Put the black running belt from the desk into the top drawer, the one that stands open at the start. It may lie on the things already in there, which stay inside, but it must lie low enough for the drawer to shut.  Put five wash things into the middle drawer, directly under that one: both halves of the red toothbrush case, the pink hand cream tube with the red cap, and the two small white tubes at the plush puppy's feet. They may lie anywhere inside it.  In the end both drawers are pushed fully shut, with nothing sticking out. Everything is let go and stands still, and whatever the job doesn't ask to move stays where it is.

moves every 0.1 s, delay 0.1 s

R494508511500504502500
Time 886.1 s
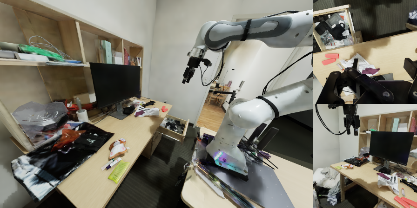C524 R555529412486599506442497419087e653473327

R488517522501509503500
R483524531501513504500
R481529536501515505500
R480530539501516505500
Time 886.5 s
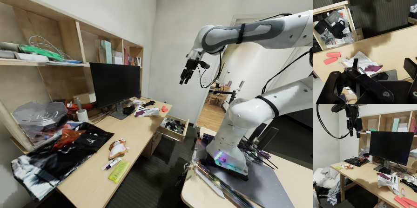C524 R552533417484598508436496423087e650471329

R480529539501516505500
R480528538501516505500
R479527538501517506500
R479527537501516506500
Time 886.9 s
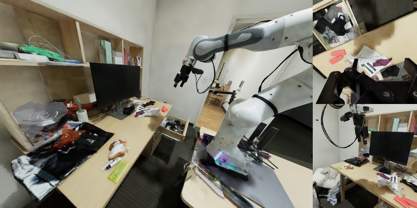C524 R546541428481597513426494433087e642467333

R479527537500516506500
R479527538500517506500
R479527538500517506500
R479527539501517506500
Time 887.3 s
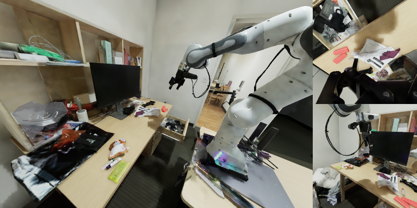C524 R541550438478596517417491445087e634464340

R478526539501516506500
R477525539501516506500
R476524540501516506500
R475524541501516506500
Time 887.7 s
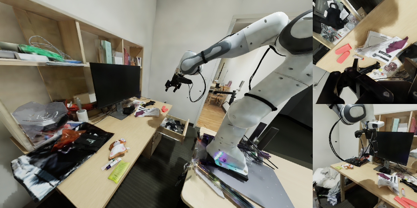C524 R536558448476594522410487458087e625462348

R475525541501516506500
R474525542501516506500
R474526543501517506500
R474526542501516506500
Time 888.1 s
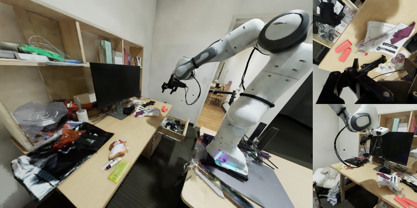C524 R530566459475593528406483472087e615462357

R474526543501516506500
R475526543501516506500
R475526543501516506500
R475526544502516506500
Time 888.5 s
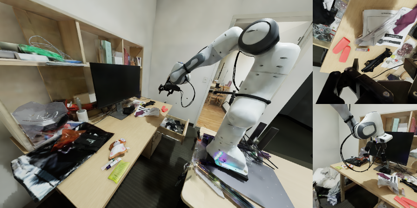C524 R524575469474591532404477487087e605465367

R475526545502516505500
R477526545502515505500
R477526546503515505500
R476526546503515505500
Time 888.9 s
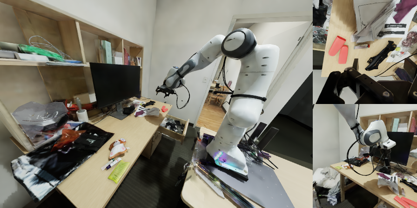C524 R518583479474589537404472502087e595470376

R475526545503515505500
R474527545503515505500
R474527545503515505500
R474526545504515505500
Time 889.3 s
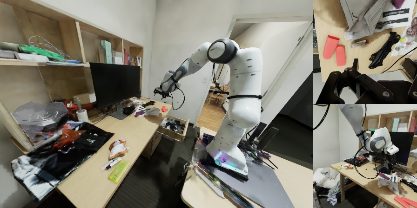C524 R513591490476588542407467516087e585477384

R474526546504515505500
R473526546504516505500
R473526545503515506500
R472526545503516506500
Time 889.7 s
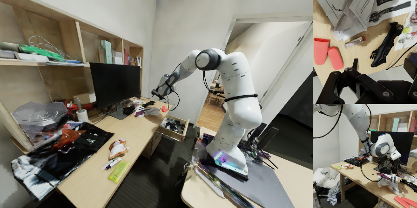C524 R507599501479586547412463529087e575487390

R470526545503516506500
R470525545503516506500
R468525543503516506500
R467525542502515506500
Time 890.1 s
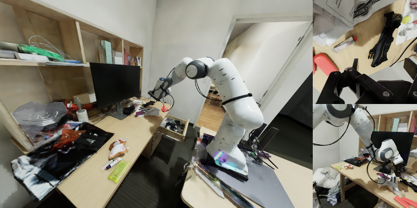C524 R501607511482583552419457541087e566499394

R468523540502514505500
R474517532502511504500
R476514528502510503500
R479512524501509503500
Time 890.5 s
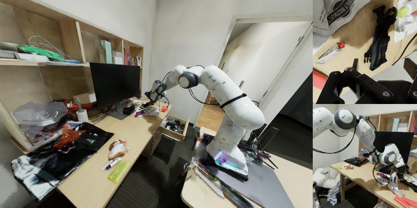C524 R494614520485582556427453549087e560513398

R480510522501508503500
R482508520501507503500
R485507517501507503500
R487506515500506502500
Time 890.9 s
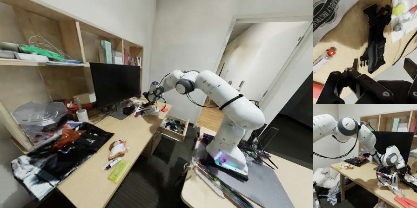C524 R490617525487581558431451553087e557522399

R489505513500505502500
R489504512500505502500
R490504511500505502500
R491504511500504502500
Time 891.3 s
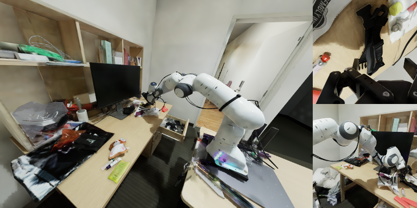C524 R488619527489580559434450556087e556527401

R493503509500503502500
R495501507499503502500
R497500506
R498499506
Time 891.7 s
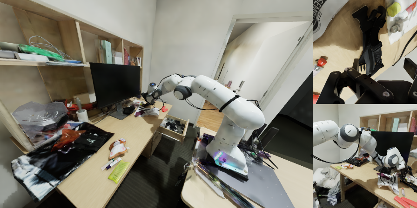C524 R486620529489580559435449557087e556531401

R498498505
R499498504
R499499503
R499500502
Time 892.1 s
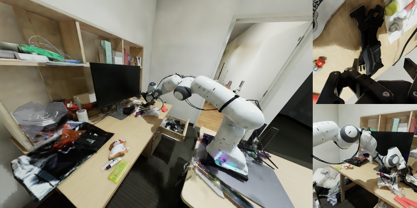C524 R486620530489580559437449558087e556532402

hold
hold
hold
hold
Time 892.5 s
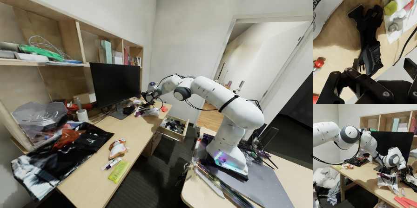C524 R485620530489580559437449558087e557533402

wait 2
R497507506501499501500
R493514511502498502500
R492521513502498502500
R492526512502498502500
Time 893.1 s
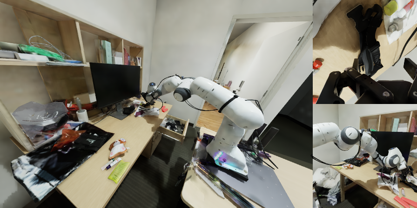C524 R485621531489580559437448558087e557535403

R492521509502498502500
R492518505501498502500
R493514503
R494511502
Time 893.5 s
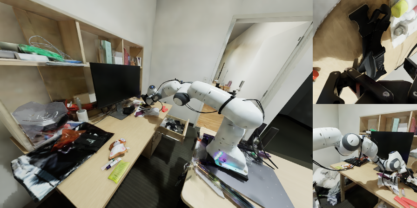C524 R485628534488579560436447556087e559544406

R495507502
R496507501
R496507501
R496509501
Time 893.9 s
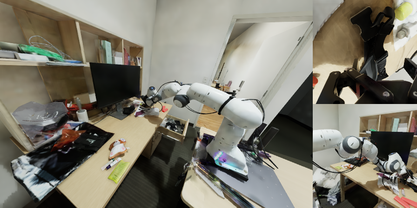C524 R484631534487579561436447556087e559547406

R497510500
R497509500
R498506500
R498503501
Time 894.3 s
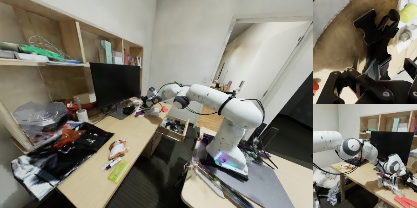C524 R484633534487579561436446556087e560550407

R498501501
hold
hold
hold
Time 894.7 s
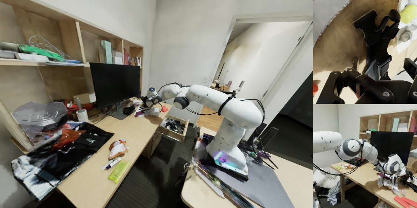C524 R483634534487578561437446555087e560551407

hold
hold
hold
hold
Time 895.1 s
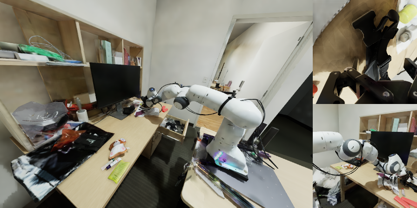C524 R483634534486578560437446556087e561551407

hold
hold
R500501499500500500460
R500501499500500500460
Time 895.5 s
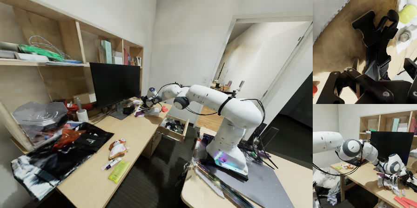C524 R483634534486578560437446556086e561551407

R500501499500500500460
R501502499500500500460
R501502500500500500460
R501501500500500500460
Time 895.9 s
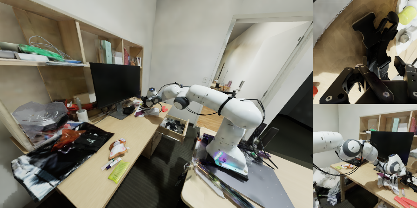C524 R483634534486579560437446556052e561551407

R501500500500500500460
R501500501500500500460
R504476499500500500460
R507452497500500500460
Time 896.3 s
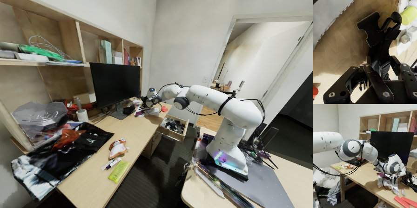C524 R483634534486579560437446556042e561550407

R517436490500499499490
R527426481499498497490
R538443470497496495490
R547464461495495494490
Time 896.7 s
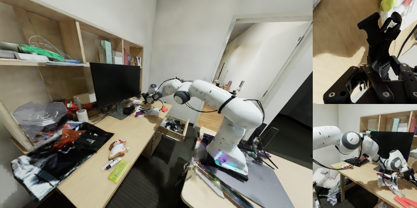C524 R486620536485577562437444554042e559538405

R550483456494494493490
R551494455494493493490
R551496455495493493490
R549494457496492494490
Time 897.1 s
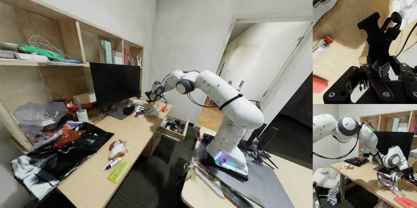C524 R498616529487580558432450554042e559520401

R549492458496492494490
R549490458496492494490
R547488460496492495490
R548488461497492495490
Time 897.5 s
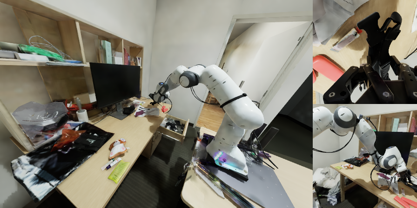C524 R511618521489583555426457551042e562509398

R549488462497492495490
R548488463497492495490
R547489463497492496490
R547489463497491496490
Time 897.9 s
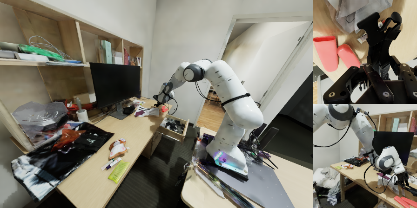C524 R523618513491585552421463548042e567500396

R546488464497491496490
R547488464497492496490
R547488463497492496490
R545488464497492496490
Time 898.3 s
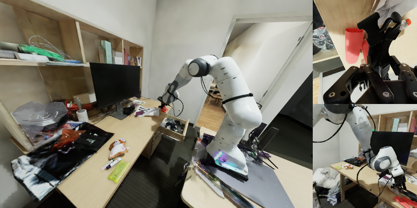C524 R536619506493587548416468544042e572493395

R545489463497492496490
R545489464497491496490
R544489465497492496490
R545489465497492496490
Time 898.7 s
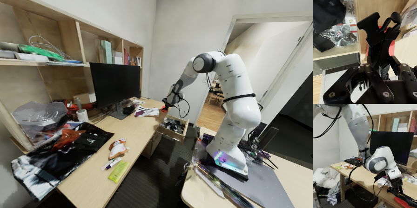C524 R549620499495589545412475540042e578487394

R545489465498492497490
R544489466498492497490
R546491466498491496490
R546493466498491496490
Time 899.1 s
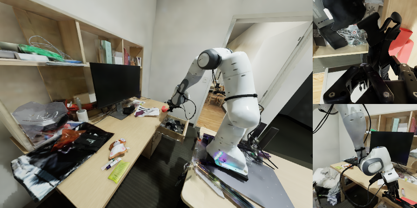C524 R561621492497591541409481536042e584483393

R544494467498491496490
R543500468498491495490
R542504468497491495490
R540507470497491495490
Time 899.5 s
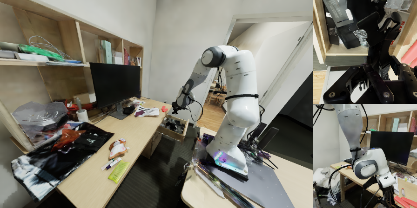C524 R573623484499592538405487529042e589480392

R535515474499493497490
R531521477500495499490
R527527480501496500490
R520536485501497500490
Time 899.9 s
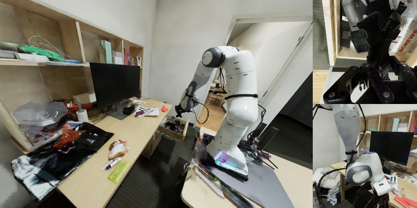C524 R583629478501593536404492525042e591481395

R513543490
R508544494
R504547498
R501547502
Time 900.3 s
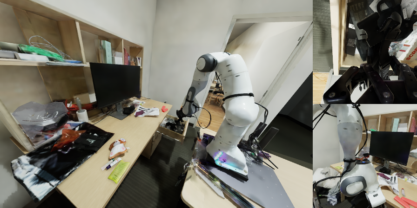C524 R588641473501594535403493523042e588489402

R500546505
R500546506
R500542507502502502490
R501537507502502502490
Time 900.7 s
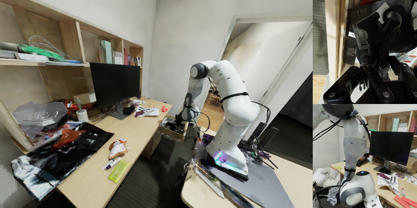C524 R588655472501594534402493521042e584500410

R501530507503502502490
R501520507503502502490
R501515506503502502490
R501511506502502502490
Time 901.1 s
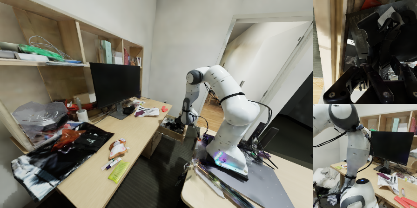C524 R588665473501594534402493521042e581510415

R501509505502502502490
R501507505502502502490
R502506505502502502490
R502506504503502501490
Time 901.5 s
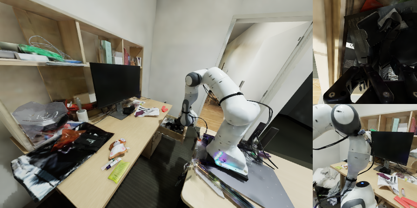C524 R588669473501594534402493521042e581514416

R502506504503502501490
R501504504502502501490
R501501504502502501490
R501498504502502502490
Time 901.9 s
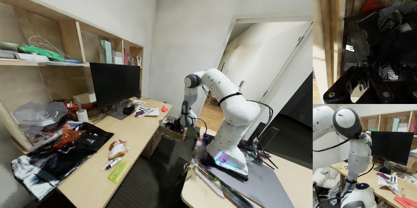C524 R588672473501594534402493521042e580517417

R501496504502502502524
R501496503502502502524
R502496503502502501524
R502497502502502501517
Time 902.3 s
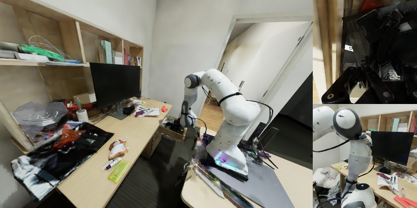C524 R588672474500594535403492521053e581517418

R502498500501501501509
R502499499
R502499498
R501499497
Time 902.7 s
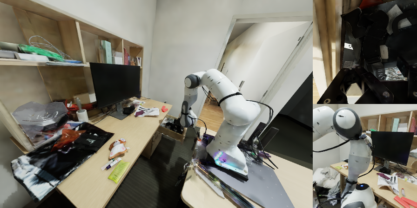C524 R588671475500593536403491523066e581517418

R500499497
R499499497
R499499498
hold
